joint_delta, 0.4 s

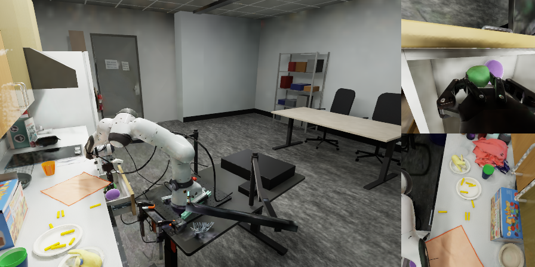R joints -20 56 -52 -105 56 111 -88, 254 -482 -107, 3 33 -94, 20 92 32, 61. Camera 701 971 716, -63 -72 -30, -75 66 0

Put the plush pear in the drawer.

R489516505505511504485460
